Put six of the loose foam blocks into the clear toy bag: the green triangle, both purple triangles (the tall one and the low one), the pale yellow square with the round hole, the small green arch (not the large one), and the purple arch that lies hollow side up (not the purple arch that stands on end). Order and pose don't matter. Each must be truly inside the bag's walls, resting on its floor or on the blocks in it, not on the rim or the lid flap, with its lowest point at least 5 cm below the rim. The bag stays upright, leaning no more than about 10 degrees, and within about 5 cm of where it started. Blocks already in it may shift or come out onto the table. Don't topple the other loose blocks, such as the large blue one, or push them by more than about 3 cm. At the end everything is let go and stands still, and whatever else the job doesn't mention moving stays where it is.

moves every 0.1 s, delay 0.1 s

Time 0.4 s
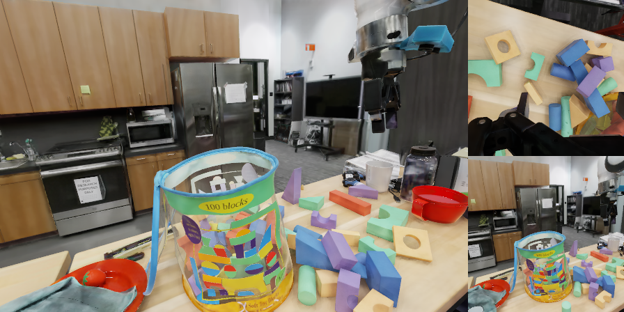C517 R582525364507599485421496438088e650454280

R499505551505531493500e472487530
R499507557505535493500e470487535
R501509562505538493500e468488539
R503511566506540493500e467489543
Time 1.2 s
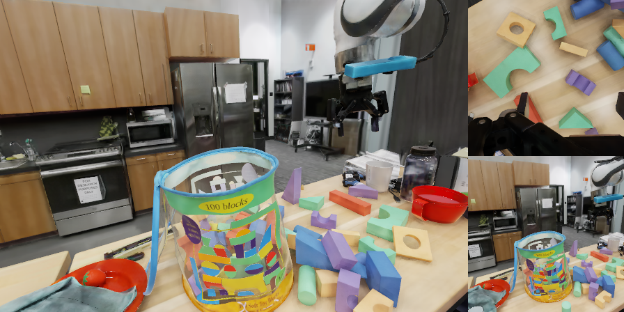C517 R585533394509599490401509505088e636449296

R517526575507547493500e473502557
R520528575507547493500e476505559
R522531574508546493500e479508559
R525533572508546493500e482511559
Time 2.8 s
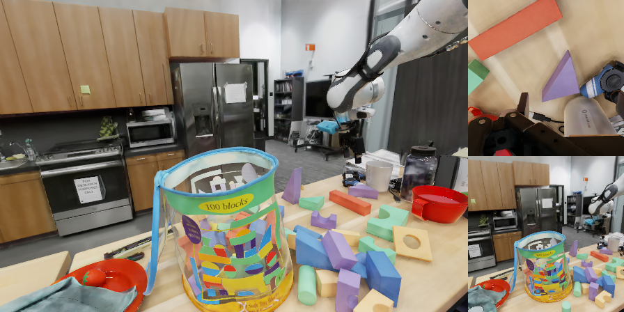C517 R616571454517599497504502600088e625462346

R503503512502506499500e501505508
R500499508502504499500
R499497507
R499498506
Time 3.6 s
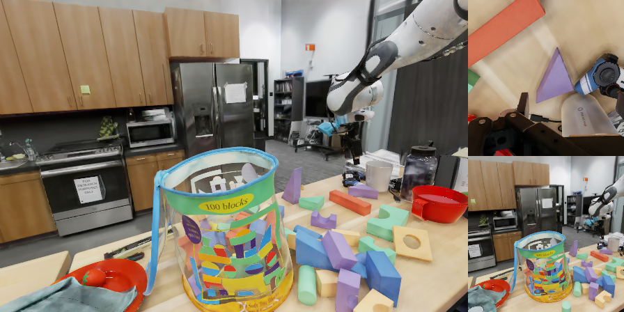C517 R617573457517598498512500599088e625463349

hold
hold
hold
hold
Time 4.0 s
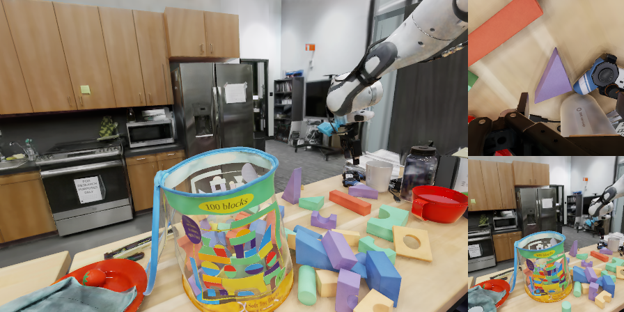C517 R617573458517598498512500599088e625464349

hold
R502514498500499500466
R504529497500499500466
R505543496500499500469
R505540495500499500480
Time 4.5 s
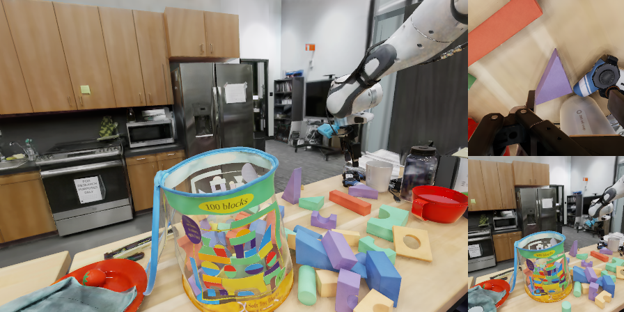C517 R618578458518598498511500599065e625465351

R506542495500499500490
R506542495
R506541495
R507541495
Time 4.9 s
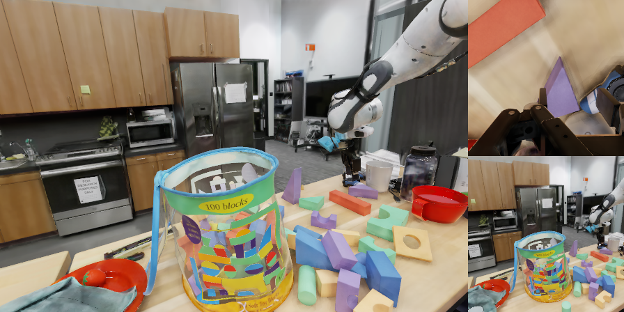C517 R619589458517598498511500599055e625468355

R508540495
R508532496
R507524496
R506513496500500500460
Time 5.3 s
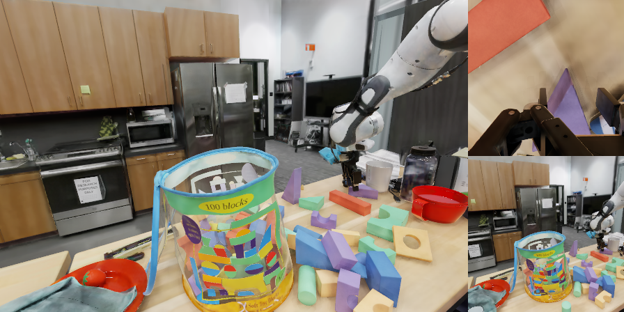C517 R620601457517598498511500599055e625472359

R504505497501499500460
R504500497501499500460
R503499497501499499460
R503499496500499499469
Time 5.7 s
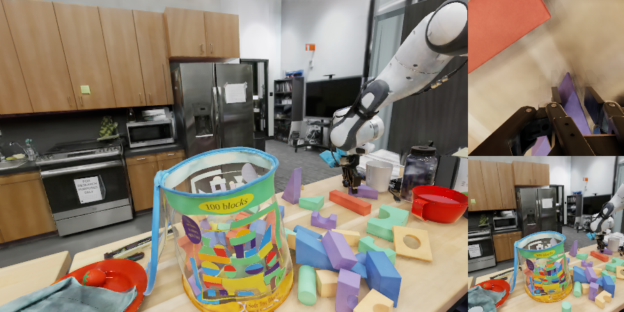C517 R620603457517599498511500599027e625473361

R503499496500500499478
R503499496500500500481
R502499496500500500482
R502499496500500500482
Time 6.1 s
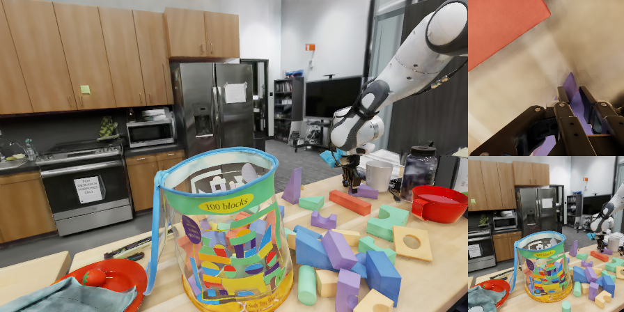C517 R621604457517598498510500599019e625473361

R501498496
R501498496
R501498496
R500499497
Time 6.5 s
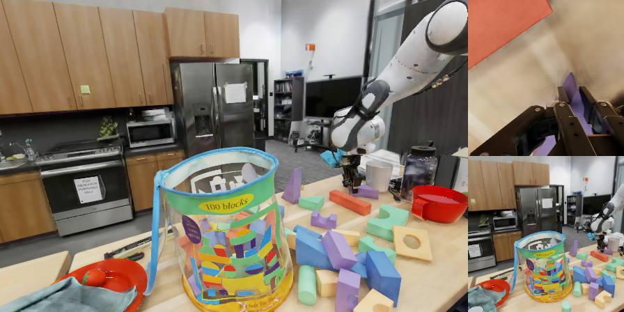C517 R621603457518598498510500599019e625473360

R490477497
R481456497
R477446497
R476445495
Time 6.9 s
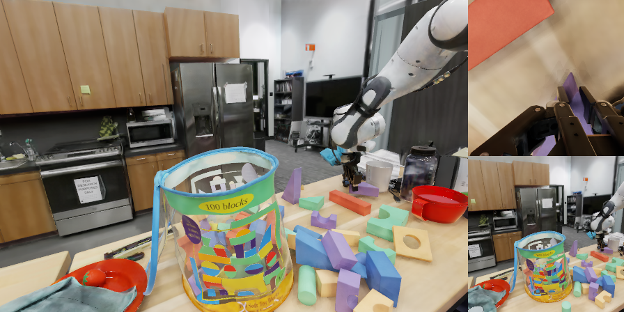C517 R620599456518598499510499600019e624471358

R482462495
R489480496
R494494497
R496501497
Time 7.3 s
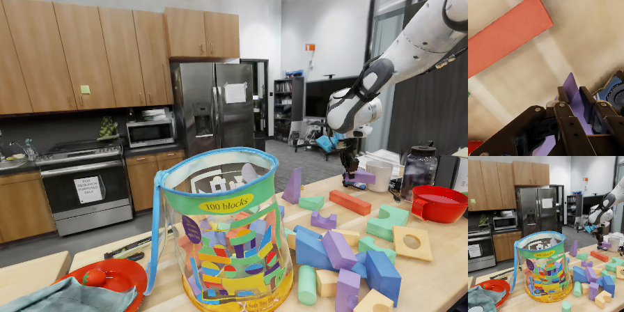C517 R616587456518598500509498600019e624466352

R496502499
R497501501
R498501503
R500500504
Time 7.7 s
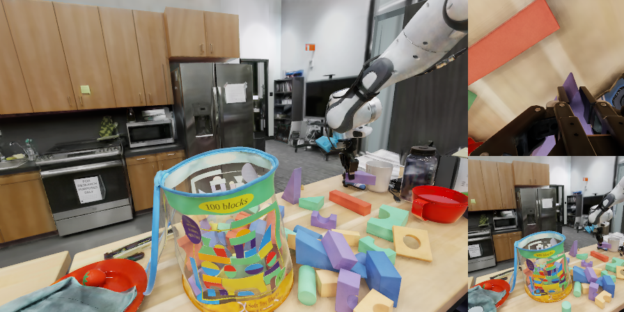C517 R615587454517598498510500599019e624466352

R500500504
R500500504
R499500504
R499501503
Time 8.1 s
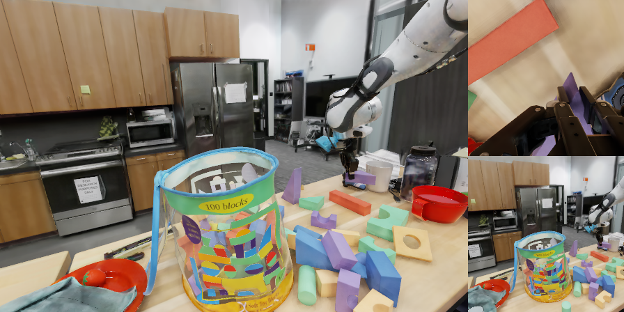C517 R615587455517599498510500599019e624466352

R499501502
hold
hold
hold
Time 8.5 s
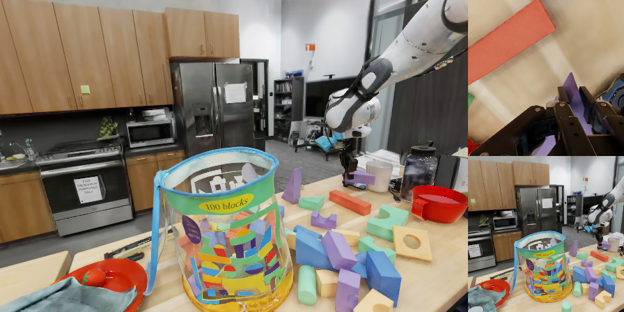C517 R615587455517599498510500599019e624466353

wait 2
R485486487500494500490
R470473474500488501490
R457460462499483502490
R452450451499479502490
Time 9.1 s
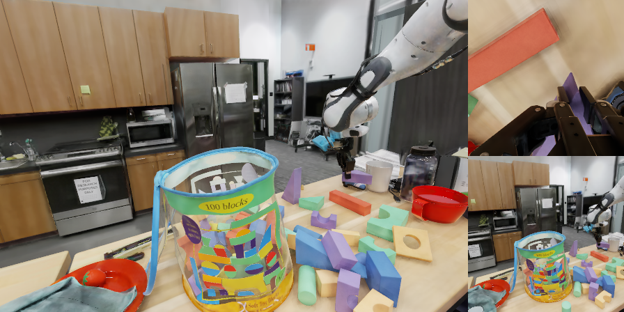C517 R609585454516599498506501600019e623465351

R453446445499478502490
R455447442499477502490
R457449442499477502490
R459452443499478502490
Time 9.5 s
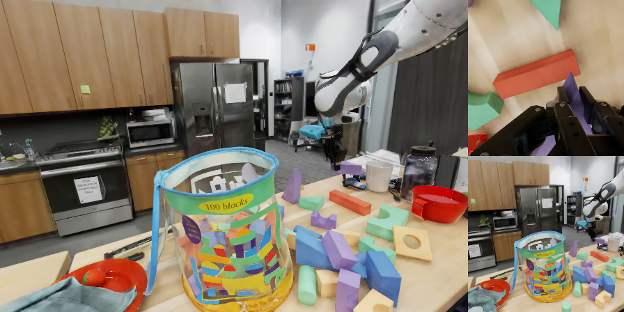C517 R593570442514599500486502599019e622458339

R459454445499478502490
R460454446499478502490
R459455447499478502490
R459455448499478503490
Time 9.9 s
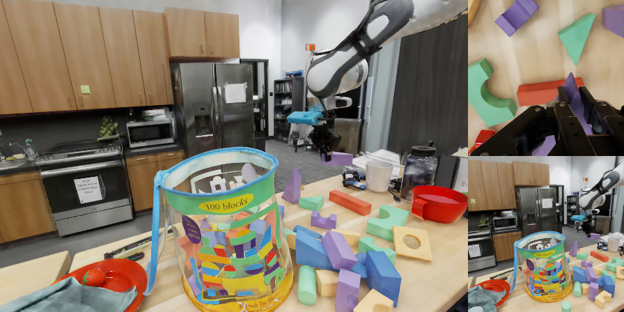C517 R577556428512599501467503594019e622453327

R459455449499478503490
R460456450500478503490
R460456452500478502490
R459455453500478502490
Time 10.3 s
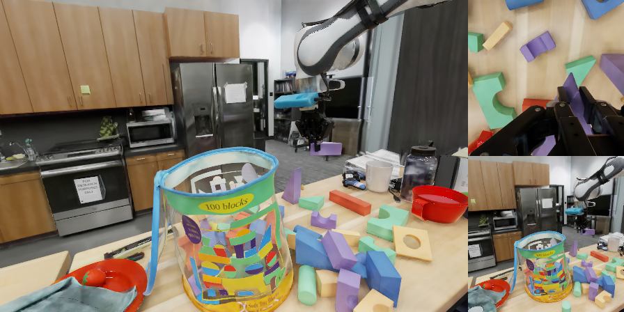C517 R560542412508600502446503584019e622451316

R458455455499478502490
R457454457499478503490
R461461463499480503490
R466467468499482502490
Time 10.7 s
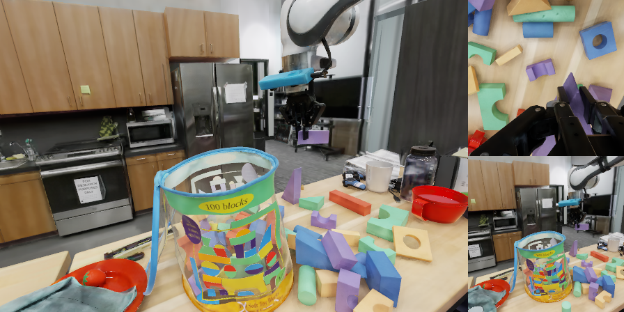C517 R546528399506600502430503572019e623450309

R470473472499484502490
R479481481499488501490
R478484481500489501490
R476485479500488501490
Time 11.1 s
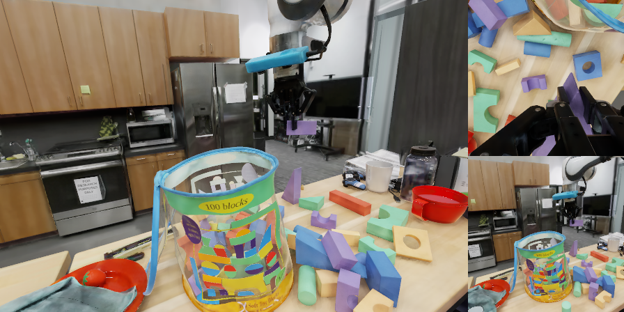C517 R538522391504600502423502563019e622450308

R470485475499487502490
R475488480499489501490
R473492480499488501490
R471495480499488501490
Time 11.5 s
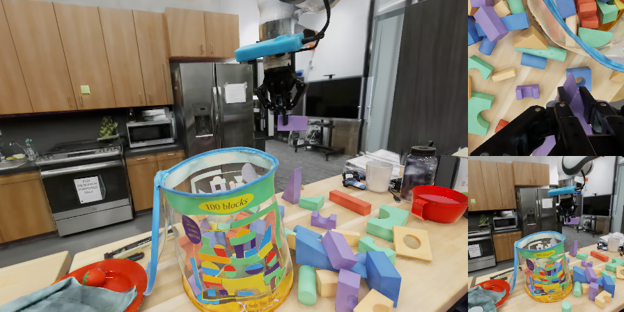C517 R530518384503600502417501555019e621450307

R468498478499487502490
R472499481499489501490
R475501485499490501490
R479502489499491501490
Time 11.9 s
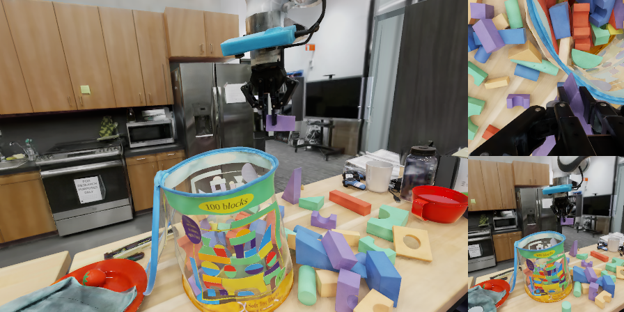C517 R522517376502600502412501547019e620450308

R482504491499492501490
R485504493499493501490
R487504495499494501490
R488503496500495501490
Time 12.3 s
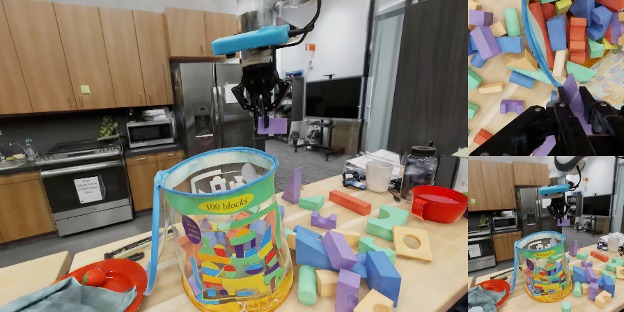C517 R517517372501600500409501541018e618450309

R489502497500495501490
R489502497500495501490
R489502498500495501490
R490502499500496501490
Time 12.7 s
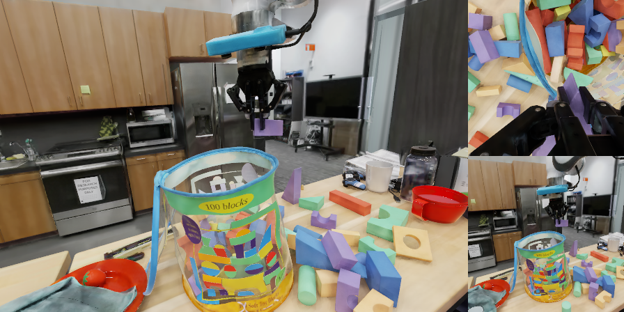C517 R514518370501600500408501539018e617451309

R493502501500496501490
R495502502501497501490
R496501503
R497501504
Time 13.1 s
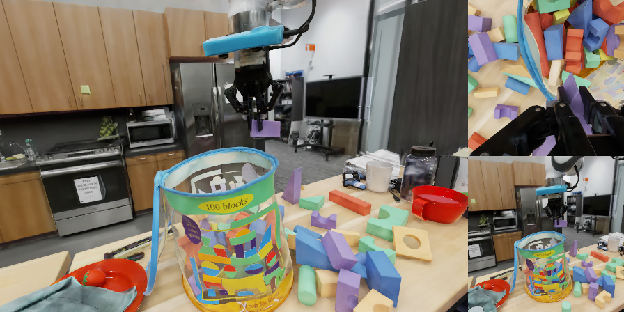C517 R513518369501600499407501537018e617451310

R497501504
R497501504
R497501504
R497501504
R498501504
R500501503
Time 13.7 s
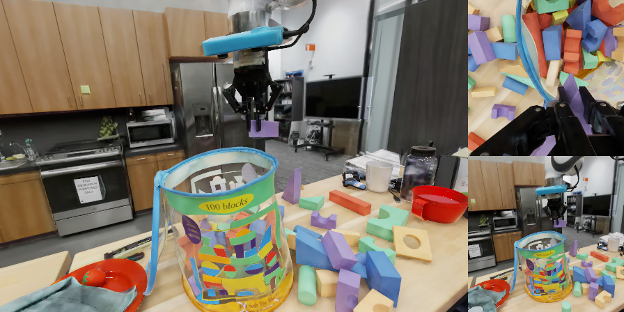C517 R512518369500600500407500536018e617451310

R501500503
R501500502
hold
hold
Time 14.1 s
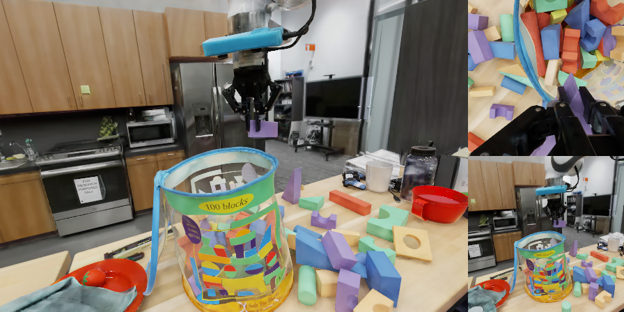C517 R512518370500600500406500535018e616451310

hold
hold
hold
R486500497
R473500494
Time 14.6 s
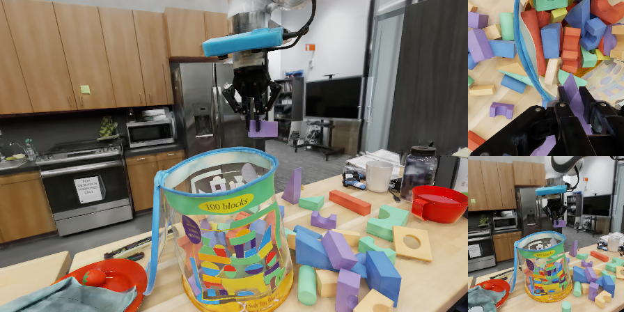C517 R512518370500600501406500535018e616451311

R464500491
R462501491
R471501494
R476500496498503500490
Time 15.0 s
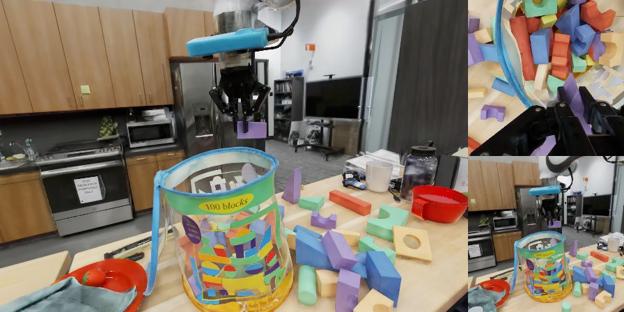C517 R504519368499600502406499533018e612452314

R480499497498503499490
R483497496498503499490
R485497494499502499490
R488497494498502498490
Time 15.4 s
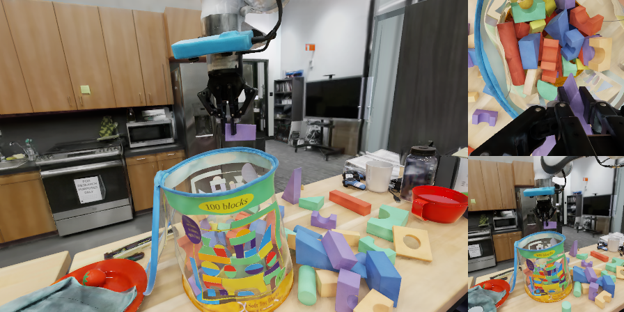C517 R497519367498600501406498534018e609454318

R490497494498502498490
R491497494498503498490
R491498495499503498490
R493498495499502498490
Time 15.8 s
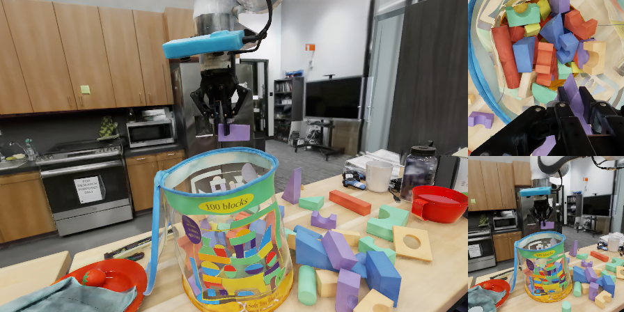C517 R494519367498600501406498534018e606455320

R495498495499502498490
R498498495498502498490
R501497496498503498490
R502497496498503498490
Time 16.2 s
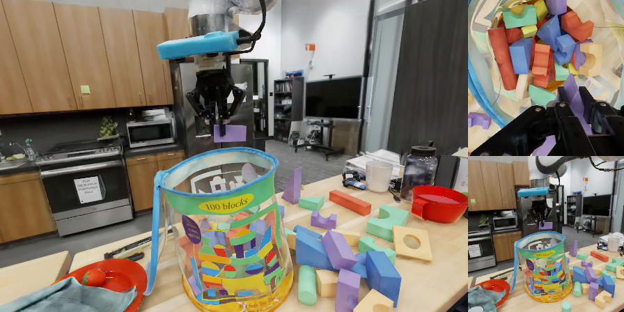C517 R492519366498600501406498533018e605456321

R502497496499503498490
R502497496499502498490
R501498497
R501499498
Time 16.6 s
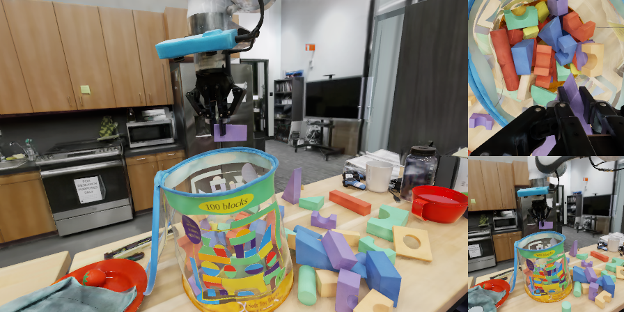C517 R492519365500600501406500535018e604456321

hold
hold
hold
hold
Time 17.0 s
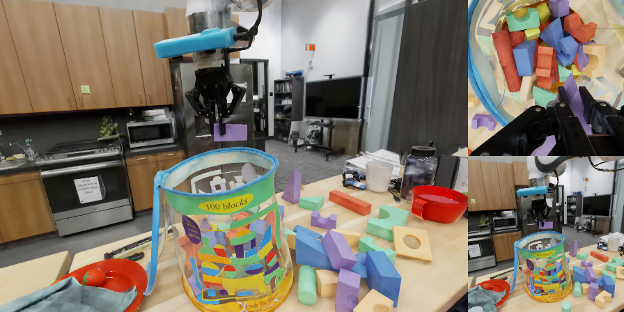C517 R492519365500600500406500535018e604456322

hold
hold
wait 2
R499505499499492500490
R498511498497484500490
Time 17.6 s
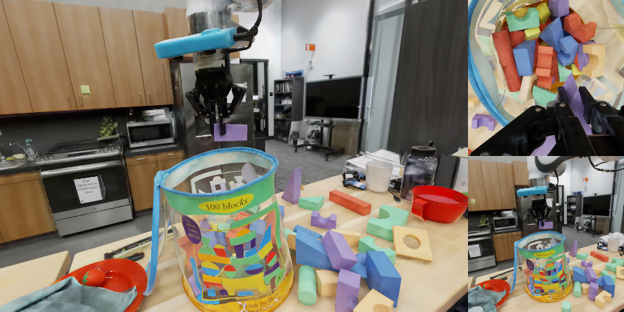C517 R492519365500600500406500535018e604457322

R496516497496477499490
R495520497495474499490
R495521496495473499490
R494521496495472500490
